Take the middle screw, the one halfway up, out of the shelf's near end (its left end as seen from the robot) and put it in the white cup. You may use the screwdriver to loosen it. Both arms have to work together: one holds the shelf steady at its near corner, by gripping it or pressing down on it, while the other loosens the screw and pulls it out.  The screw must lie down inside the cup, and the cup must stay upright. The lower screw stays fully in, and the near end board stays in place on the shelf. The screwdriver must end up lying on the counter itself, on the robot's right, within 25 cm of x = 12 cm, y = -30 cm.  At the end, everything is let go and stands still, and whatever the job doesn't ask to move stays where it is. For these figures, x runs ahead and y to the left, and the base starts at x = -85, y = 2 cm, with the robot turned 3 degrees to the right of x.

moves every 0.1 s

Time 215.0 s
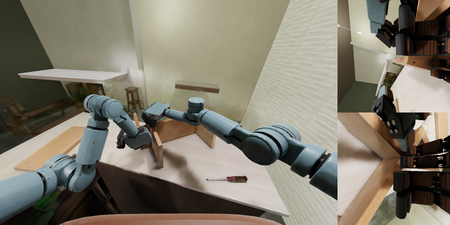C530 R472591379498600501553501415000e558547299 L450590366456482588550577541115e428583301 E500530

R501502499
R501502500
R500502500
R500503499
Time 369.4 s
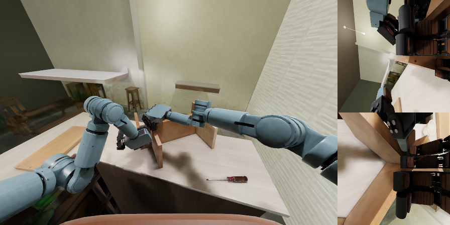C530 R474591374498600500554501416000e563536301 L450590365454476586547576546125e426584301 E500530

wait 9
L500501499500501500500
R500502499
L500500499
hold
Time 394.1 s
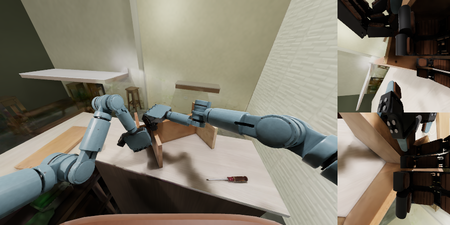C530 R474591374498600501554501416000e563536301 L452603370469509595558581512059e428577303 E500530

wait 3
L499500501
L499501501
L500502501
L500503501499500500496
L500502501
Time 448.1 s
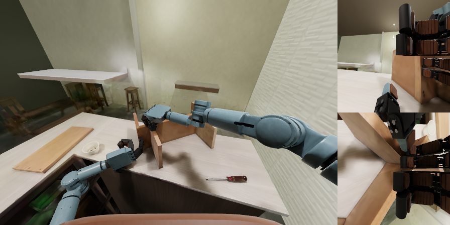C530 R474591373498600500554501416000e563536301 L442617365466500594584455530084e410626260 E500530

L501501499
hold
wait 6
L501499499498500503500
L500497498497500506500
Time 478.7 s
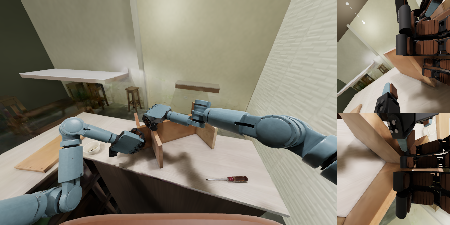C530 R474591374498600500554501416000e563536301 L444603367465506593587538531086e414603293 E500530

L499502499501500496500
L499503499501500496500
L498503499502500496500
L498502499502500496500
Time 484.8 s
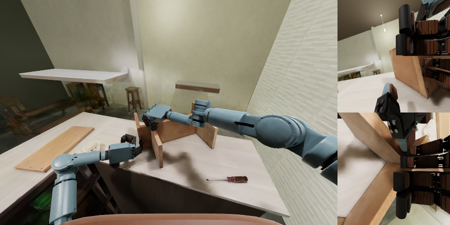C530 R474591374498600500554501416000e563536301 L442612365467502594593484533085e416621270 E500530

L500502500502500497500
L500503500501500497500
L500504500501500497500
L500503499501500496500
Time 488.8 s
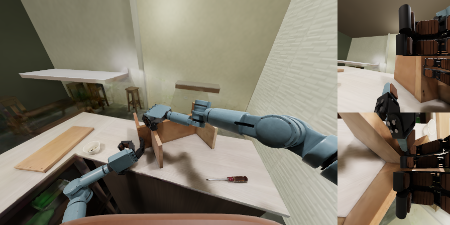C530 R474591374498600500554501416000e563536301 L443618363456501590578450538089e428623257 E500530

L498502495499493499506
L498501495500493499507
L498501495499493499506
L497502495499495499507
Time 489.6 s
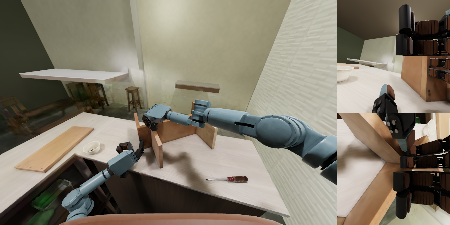C530 R474591374498600500554501416000e563536301 L440619360444504583569448550108e435622249 E500530

L497502497499498500507
L497501498
L497501498500499500507
L497501498500498500508
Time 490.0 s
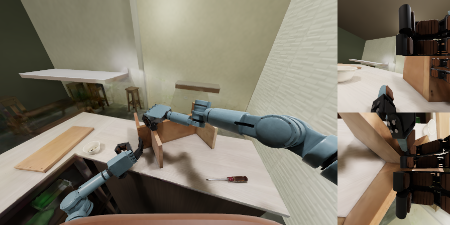C530 R474591374498600500554501416000e563536301 L438619359442503581568448551114e435622247 E500530

L497501499
L497501499e494503494
L498501498500499500507e494504493
L500500500500500500507
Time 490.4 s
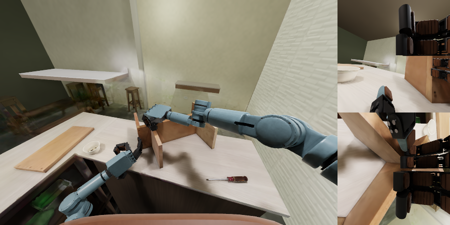C530 R474591374498600500554501416000e563536301 L437619359440503580567448552118e434623245 E500530

L500500500
hold
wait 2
L500498497499500503500
L499495494498499505500
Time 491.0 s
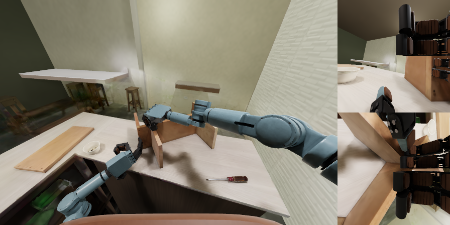C530 R474591374498600500554501416000e563536301 L437618358440503580568450553120e433623245 E500530

L499493494498499506500
L499494494498500506500
L498490496496500510505
L498486499494500514505
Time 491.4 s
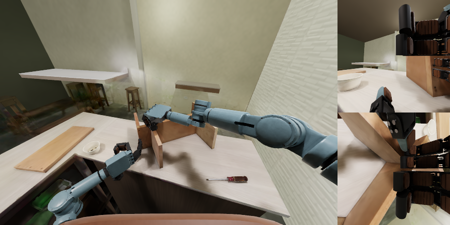C530 R474591374498600500554501416000e563536301 L436616356439502579574464557123e432623244 E500530

L499483500494500516500
L499482501494500516500
L500481502495500516500
L501482502495500516500
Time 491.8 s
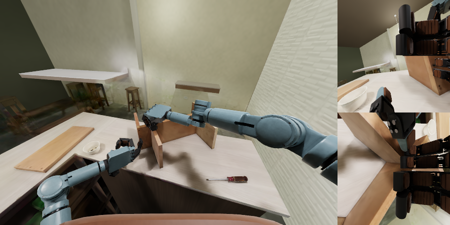C530 R474591374498600500554501416000e563536301 L436609356440496580579488560124e429623253 E500530

L502483502495499515500e490496530
L502482503495499516500e491492534
L504482503495501516500
L505481504495500515500
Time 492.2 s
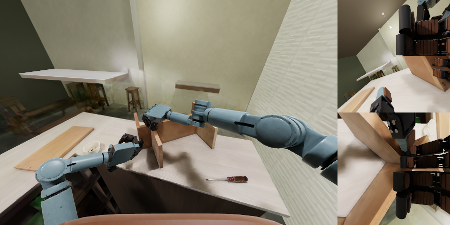C530 R474591374498600500554501416000e563536301 L438603357441490580579514560124e426619267 E500530

L506482504494500515500
L507483505494500516500
L508484505495500515500
L510484505495501515500e499475531
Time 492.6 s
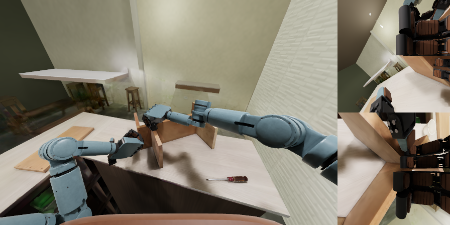C530 R474591374498600500554501416000e563536301 L441596358444484581573538557124e428609281 E500530

L510485505494501515505e499473529
L510485506495501516505
L511488506494500515500
L512489506494500515500
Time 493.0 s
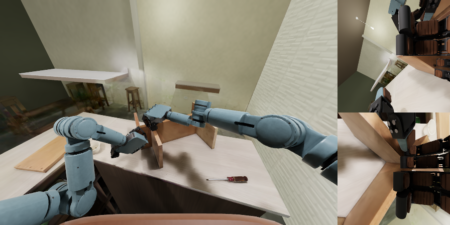C530 R474591374498600500553501416000e563536301 L445592361448480583561560552127e429598291 E500530

L508492504497500510500
L504495502499500504500
L502498501499500502500
L502498501499500502500
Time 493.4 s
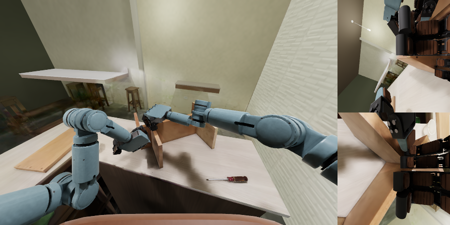C530 R474591374498600500554501416000e563536301 L447590362450478584556565551127e431593294 E500530

L502499501499500503500
L503499501499500503500
L502499501499500502500
L502499501499500502500
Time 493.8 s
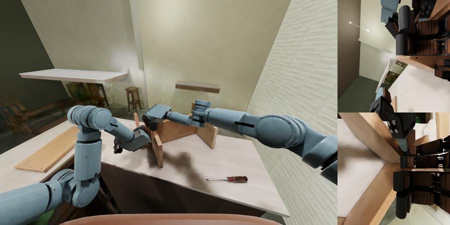C530 R474591374498600500553501416000e563536301 L448590362451478584553568549127e432591295 E500530

L502499500499500502500
L502498500499501502500
L502499501499500502500
L502499501499500502500
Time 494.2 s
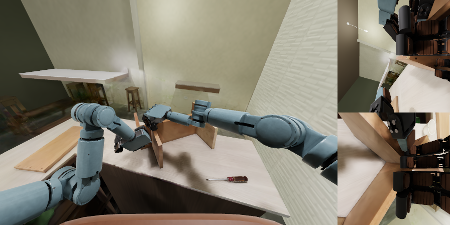C530 R474591374498600500554501416000e563536301 L448589362452478585551571548128e433589295 E500530

L502499501499500502500
hold
Le496499503
Le496499503
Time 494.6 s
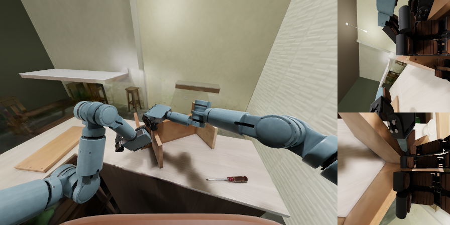C530 R474591374498600500554501416000e563536301 L449589362452478585550572548128e433588296 E500530

hold
hold
hold
hold
hold
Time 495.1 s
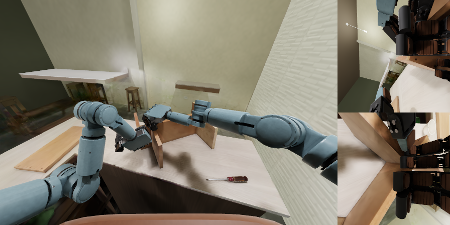C530 R474591374498600500554501416000e563536301 L449589362452478585550572548128e433588296 E500530

hold
hold
L500500501
L500500502
L500500502
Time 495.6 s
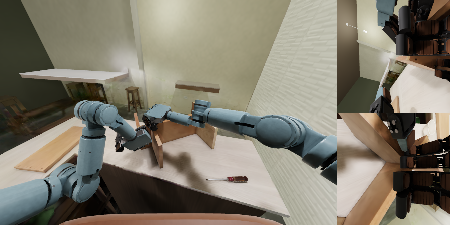C530 R474591374498600500554501416000e563536301 L449589363452478585550572548128e432588296 E500530

L501499502
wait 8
L499501501
hold
L499500502
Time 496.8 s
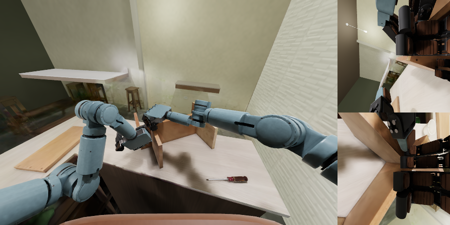C530 R474591374498600500554501416000e563536301 L449589363452477585550572548128e432588296 E500530

L499500502
hold
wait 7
L500500501
L500500502
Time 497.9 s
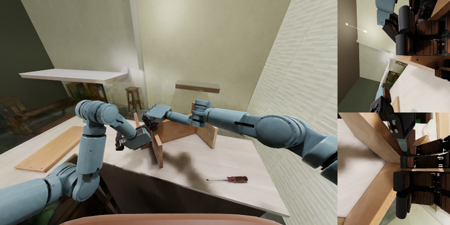C530 R474591374498600500554501416000e563536301 L449589364452477585550572548128e432587297 E500530

L499500502
L499500502
hold
hold
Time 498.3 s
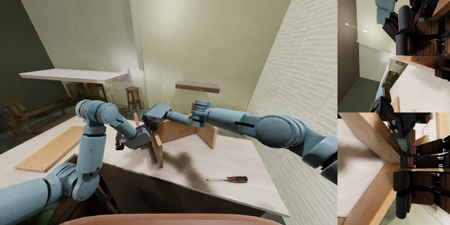C530 R474591374498600500554501416000e563536301 L449589365452477585550572548128e432587297 E500530

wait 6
L500501500499501500496
L500502500
L500503501
L501503501499500500500
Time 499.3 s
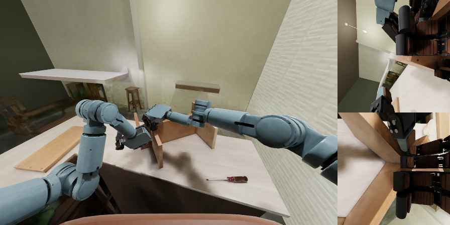C530 R474591374498600500554501416000e563536301 L449589365452478585551573547125e432587297 E500530

L501502500498501499496
L500502500
L500503501
L501503501499500500500
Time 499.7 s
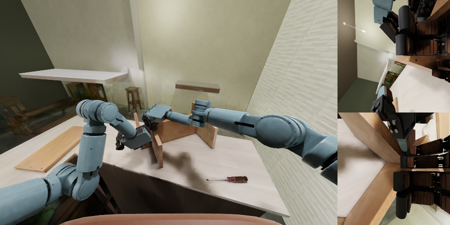C530 R474591374498600500554501416000e563536301 L449590365453480586551573545119e432587297 E500530

L501502500498501500500
L500502500
L500503501499500499500
L500503501498500499500
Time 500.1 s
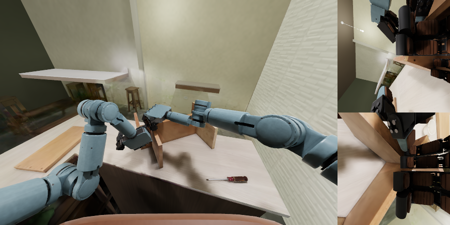C530 R474591374498600500554501416000e563536301 L449591365453482586552573543117e432587297 E500530

hold
hold
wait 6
L501501500500501500492
L501502500499501500492
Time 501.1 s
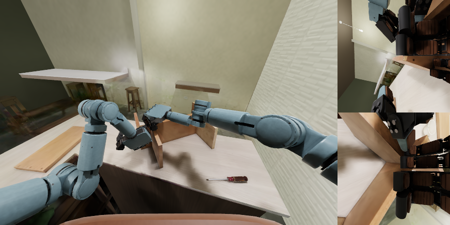C530 R474591374498600500554501416000e563536301 L449592365454483587552574542112e432587297 E500530

L500502500
L501502501
L501503501499500500496
L501503500498501499500
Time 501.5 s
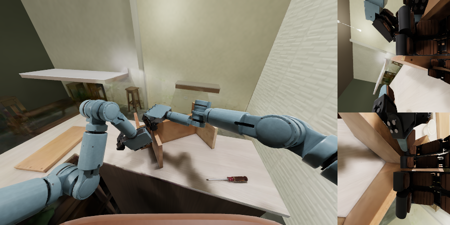C530 R474591374498600500554501416000e563536301 L450593366454485587553574541106e432587297 E500530

L501502500
L501502501
L500502501
L500502500499500500496
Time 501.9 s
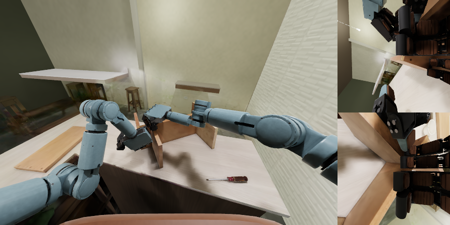C530 R474591374498600500554501416000e563536301 L450594366454486588553575540103e432586297 E500530

L501502501498501500500
L501502501
L500502501498501499500
hold
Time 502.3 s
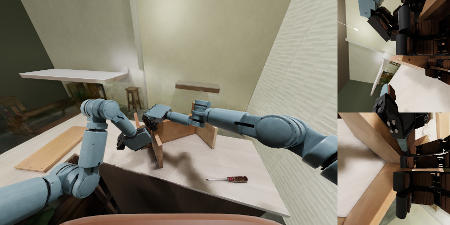C530 R474591374498600500554501416000e563536301 L450594366455489589554575537098e432586298 E500530

hold
hold
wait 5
L500501501499500500496
L500502502497501499500
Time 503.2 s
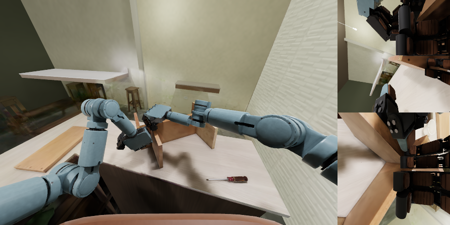C530 R474591374498600500554501416000e563536301 L450595366456490589555576535095e432585298 E500530

L500502502496501499500
L500502502497501499500
hold
L500501501498500499496
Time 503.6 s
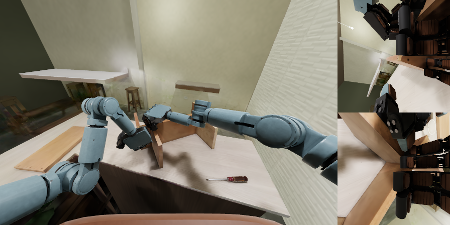C530 R474591374498600500554501416000e563536301 L450595367457494590556576532092e432583299 E500530

L500501501497501499500
L500502502496501499500
L500502502496501499500
L500501501
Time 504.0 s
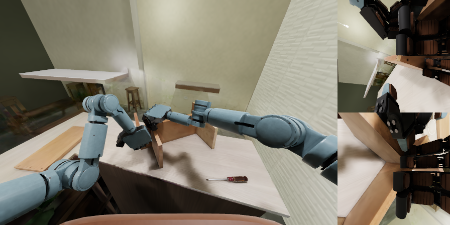C530 R474591374498600500554501416000e563536301 L450596368458499591558577527088e432581300 E500530

L500501502498501499496
L500502502497501499500
L500502502496501499500
L500502502496501499500
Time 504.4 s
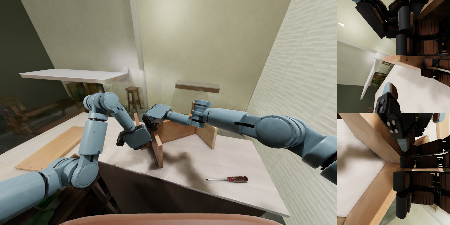C530 R474591374498600500554501416000e563536301 L450597368460504591559577523083e432579301 E500530

hold
hold
hold
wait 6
L500500499500500498500
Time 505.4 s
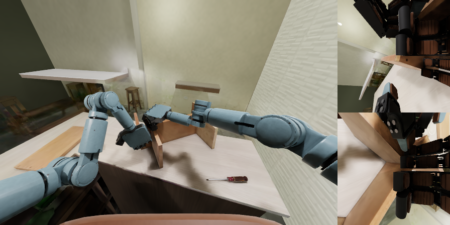C530 R474591374498600500554501416000e563536301 L450597369460506591560577522082e431578302 E500530

L499501499501500497500
L498501499502500497500
L499502498501500497500
hold
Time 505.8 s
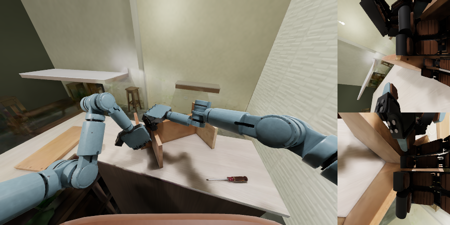C530 R474591374498600500554501416000e563536301 L449597368460505591563574523083e431581301 E500530

hold
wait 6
L499501500501501498500
L499501499502500497500
L498502499501499497500
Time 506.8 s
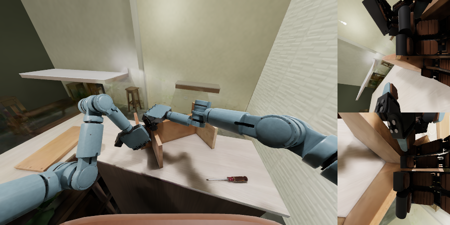C530 R474591374498600500554501416000e563536301 L449597368460505592565572524082e430583301 E500530

L498502499501501496500
L498502499502501496500
L498502499502500496500
L499501499502500497500
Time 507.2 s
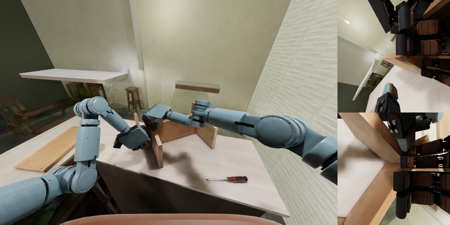C530 R474591374498600500554501416000e563536301 L448598368461505592569568526082e429585300 E500530

hold
hold
hold
hold
hold
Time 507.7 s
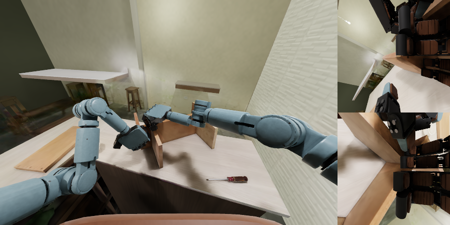C530 R474591374498600500554501416000e563536301 L448598368461505592569567526082e429586300 E500530

hold
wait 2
L499501499
L498501498
L499498496505497503512
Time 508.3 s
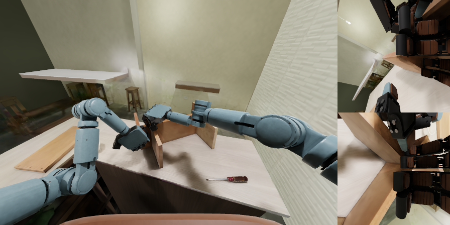C530 R474591374498600500554501416000e563536301 L448598367460503591569567528084e429587299 E500530

L501494494510494506512
L503493493511495506516
L502493493509496506513
L501492496506497506517
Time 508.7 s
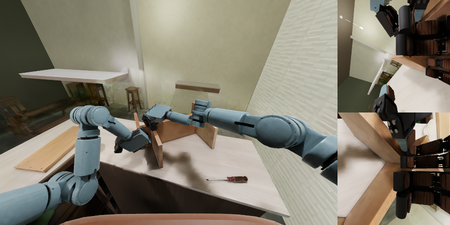C530 R474591374498600500554501416000e563536301 L448595364453487587560568542103e430592295 E500530

L500491498504498505513
L500490498503498504517
L500490499503498504514
L500494500501499502507e496496504
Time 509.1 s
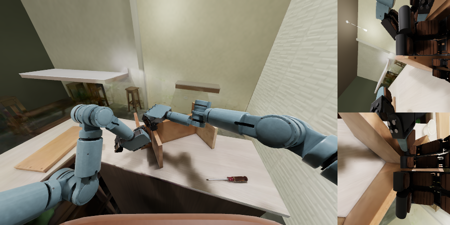C530 R474591374498600500554501416000e563536301 L448591364451480585554569547121e431591295 E500530

Le496498503
hold
hold
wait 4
L500501500501501500500
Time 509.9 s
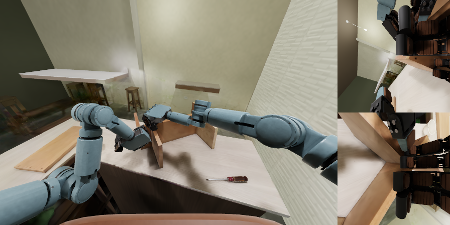C530 R474591374498600500554501416000e563536301 L448590364451480585554569547122e430590296 E500530

L500502501
L500502502
L500502502500502500500
hold
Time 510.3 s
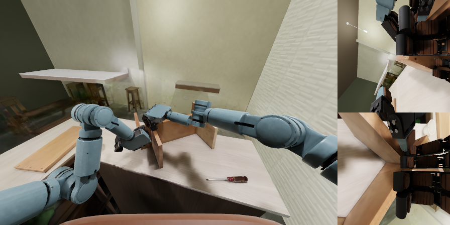C530 R474591374498600500554501416000e563536301 L448591364453479586555569547122e430591296 E500530

L500502501
L500502501501501501500
L500502501
L500502502
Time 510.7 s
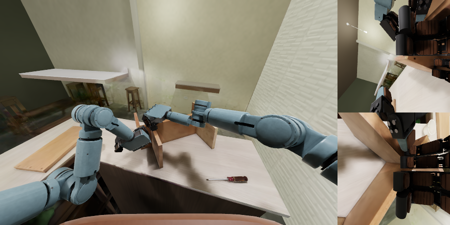C530 R474591374498600500554501416000e563536301 L448592365454479586555569546121e429591296 E500530

L500501501501501500500
hold
hold
hold
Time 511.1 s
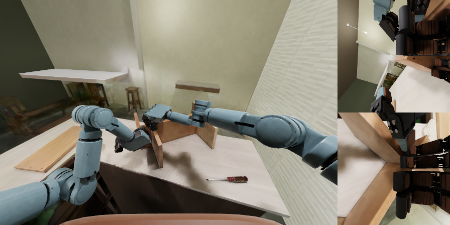C530 R475591374498600501553501416000e563536301 L448592365455478587555569546120e429592296 E500530

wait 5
L500501501500501500496
L500502501499501500500
L501503500
hold
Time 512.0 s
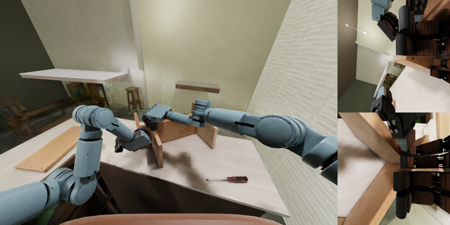C530 R475591374498600501553501416000e563536301 L448593365456479587556570545117e429592296 E500530

L500501501499501499500
L500502501
L501502500
L501502500499501500495
